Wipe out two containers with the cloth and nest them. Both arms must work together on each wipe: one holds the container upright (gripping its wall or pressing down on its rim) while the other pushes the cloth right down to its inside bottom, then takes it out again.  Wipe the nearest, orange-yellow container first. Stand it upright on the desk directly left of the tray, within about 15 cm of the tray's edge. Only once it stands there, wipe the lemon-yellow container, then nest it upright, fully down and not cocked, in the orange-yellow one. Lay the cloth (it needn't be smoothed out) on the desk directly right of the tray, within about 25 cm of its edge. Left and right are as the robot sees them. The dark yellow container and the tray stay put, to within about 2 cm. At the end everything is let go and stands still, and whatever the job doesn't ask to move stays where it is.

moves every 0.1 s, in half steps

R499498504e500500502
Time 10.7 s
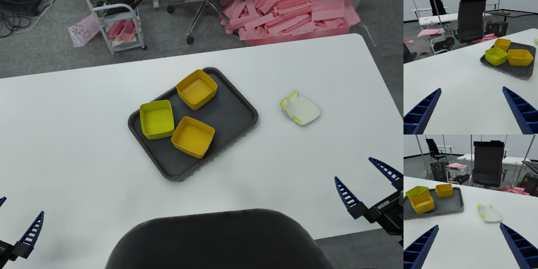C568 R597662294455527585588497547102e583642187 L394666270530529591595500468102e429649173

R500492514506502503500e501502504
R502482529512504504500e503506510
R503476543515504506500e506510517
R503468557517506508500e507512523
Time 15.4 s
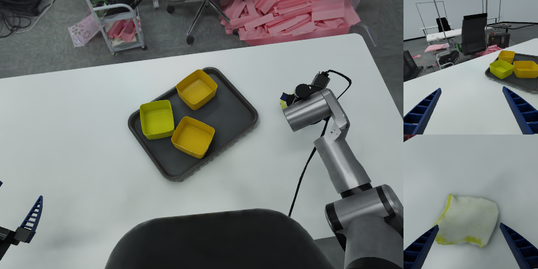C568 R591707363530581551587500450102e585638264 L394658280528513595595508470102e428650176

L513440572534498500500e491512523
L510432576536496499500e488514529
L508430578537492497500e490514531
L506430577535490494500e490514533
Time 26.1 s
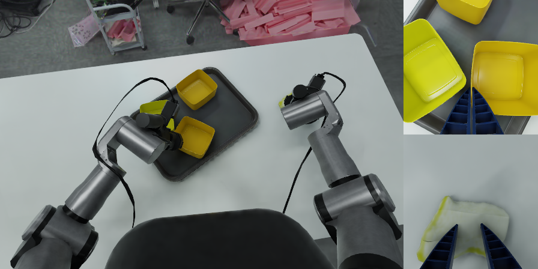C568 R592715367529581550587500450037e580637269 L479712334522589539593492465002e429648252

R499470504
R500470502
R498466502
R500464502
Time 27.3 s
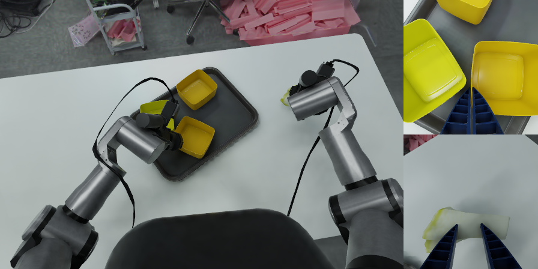C568 R591698365529581550587500450037e586635267 L479712334522589539593492465002e429648252

R500468502
R499480504
R499490504
R500494502
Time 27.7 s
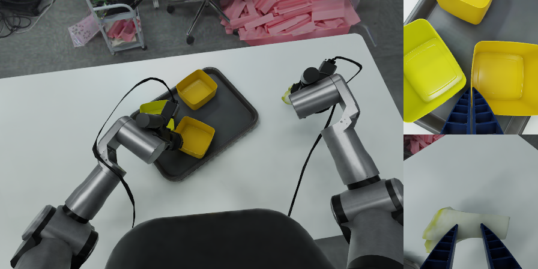C568 R591696365529581551587500450037e587635267 L479712334522589539593492465002e429648252

R500494502
R499494504
R502496502
R502496502
hold
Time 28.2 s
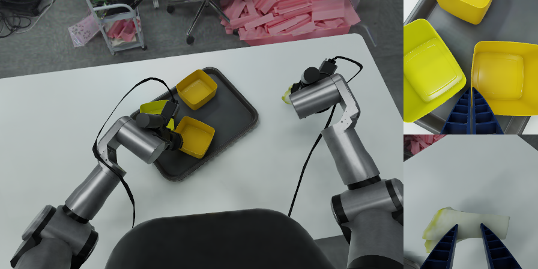C568 R591695365529581551587500450037e587634267 L479712334522589539593492465002e429648252

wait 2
R496496503500496498500e500500500
R480490512503484494500e500498502
R459482523504468486500e502498502
R436478530505454480500e504496502
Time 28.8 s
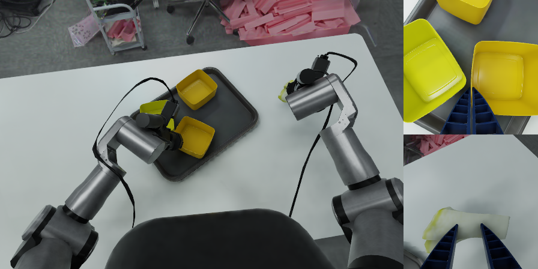C568 R587693368527579555592497460037e588634267 L479712334522589539593492465002e429648252

R411472531507442477500e504494502
R389468528510430473500e508494501
R373472518510422469500e508492501
R359478502510418467500e508492501
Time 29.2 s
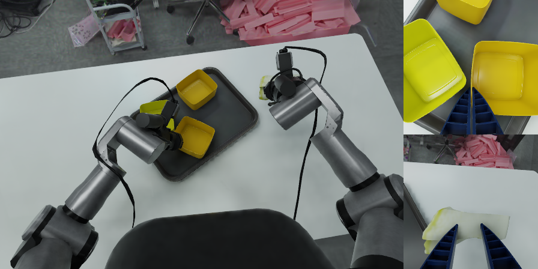C568 R566687373511571569597478507037e589633267 L479712334522589539593492465002e429648252

R345482484511414465500e508490501
R339490465513412465500e510490501
R340496445515412466500e510490501
R349506424514414468500e510492499
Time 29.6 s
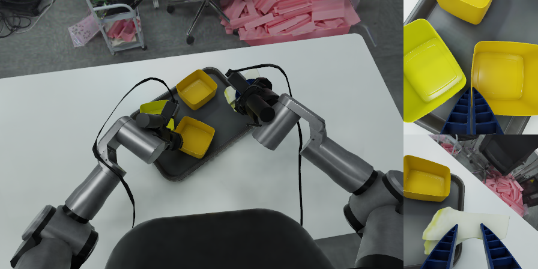C568 R535684367483565574567453557037e591631267 L479712334522589539593492465002e429648252

R357510409514418472500e510492499
R374512401513426476500e510492499
R390512399513432479500e508492499
R410512404512442483500e508492499
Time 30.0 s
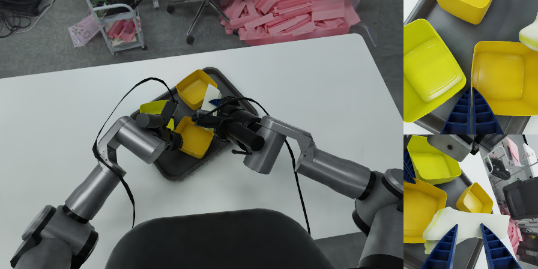C568 R506687346454564562514437576037e593630267 L479712334522589539593492465002e429648252

R432510417509454489500e508494499
R452508433507464493500e506496499
R473504460505480495500e504496501
R490504483500492498500e500498500
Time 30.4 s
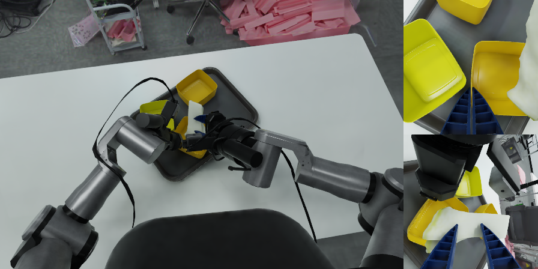C568 R497688335445564554495433574037e594629267 L479712334522589539593492465002e429648252

R496500498
hold
hold
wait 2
R488504502502498502500
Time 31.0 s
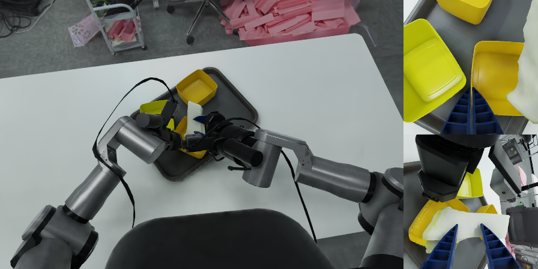C568 R497688334444564553495433574037e594629267 L479712334522589539593492465002e429648252

R477508503501496506500
R471510502499496508500
R486522500
R494528499
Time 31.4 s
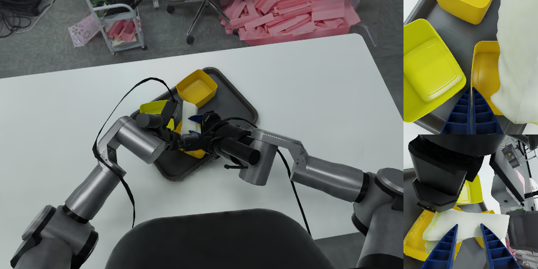C568 R493690336441561552496433574037e592631267 L479712334522589539593492465002e429648252

R501534496
R499534494
R499530496
R499528496
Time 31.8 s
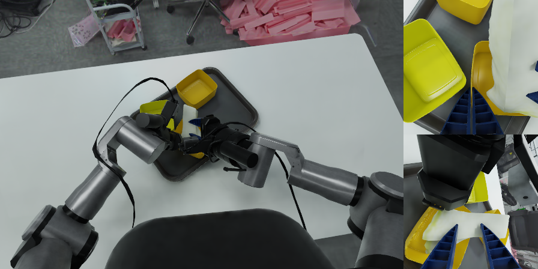C568 R493696335441561552496433574037e590633266 L479712334522589539593492465002e429648252

R501524496
R499522496
R499520496
R499518496
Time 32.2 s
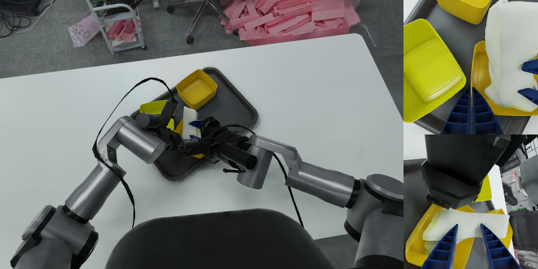C568 R493699335441561552496433574037e589635265 L479712334522589539593492465002e429648252

R501518496
R499516496
R499516496
R499514496
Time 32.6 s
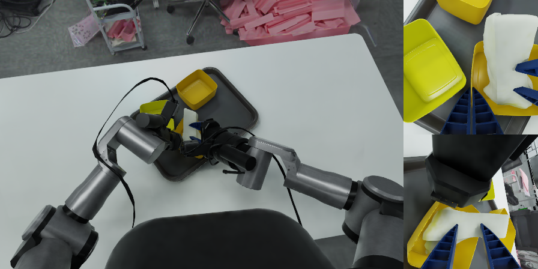C568 R493702335441561552496433574037e588636264 L479712334522589539593492465002e429648252

R499514496
R499514496
R499514496
R499514496
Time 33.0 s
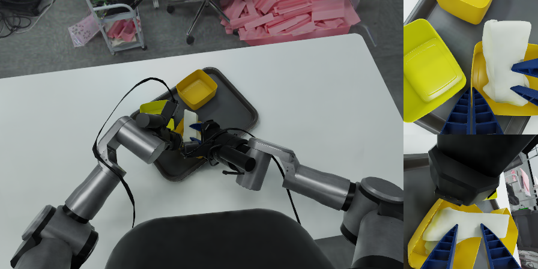C568 R493704335441561552496433574037e588637264 L479712334522589539593492465002e429648252

R499512496
R499514496
R500514498
R501514496
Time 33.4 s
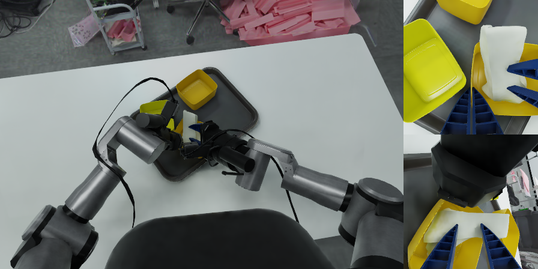C568 R492705335440561552496433574037e587638264 L479712334522589539593492465002e429648252

R502514496
R502514496
R505512495
R507512495
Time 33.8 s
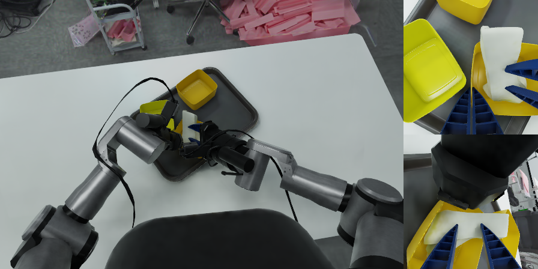C568 R492705335440560552496432574037e587638264 L479712334522589539593492465002e429648252

R505512495
R505512495
R505510495
R504508497
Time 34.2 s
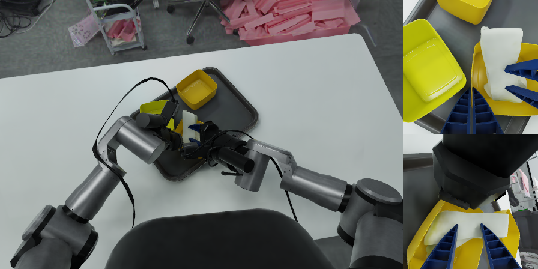C568 R492705335440560552496432574037e586638263 L479712334522589539593492465002e429648252

R504508497
R504508497
R504508497
R504508497
R504508497
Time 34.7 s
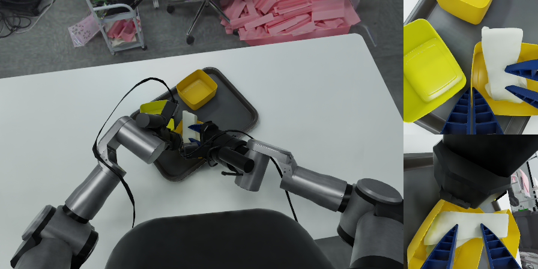C568 R492706335440560552496432574037e586638263 L479712334522589539593492465002e429648252

R504506497
R504506497
R504506497
R502506496
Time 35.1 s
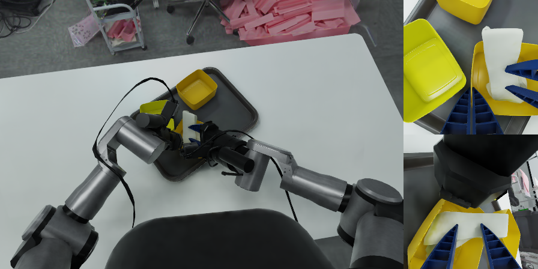C568 R492706335440560552496432574037e587638263 L479712334522589539593492465002e429648252

R502506496
R502506496
R502506496
R502504496
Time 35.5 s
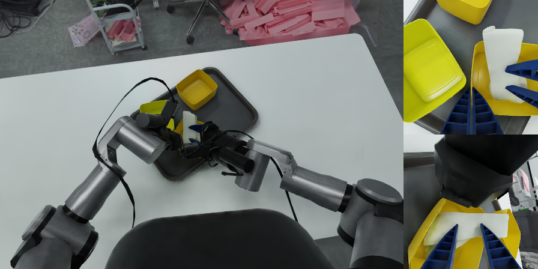C568 R492706335440561552496433574037e587638263 L479712334522589539593492465002e429648252

R502504498
R502504498
R500504498
R500504498
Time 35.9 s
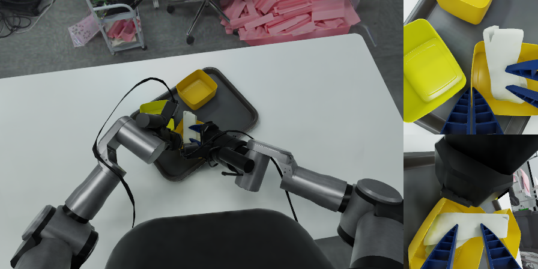C568 R492706335440561552496433574037e587638263 L479712334522589539593492465002e429648252

R502504498
R502504498
R500504498
R501502496
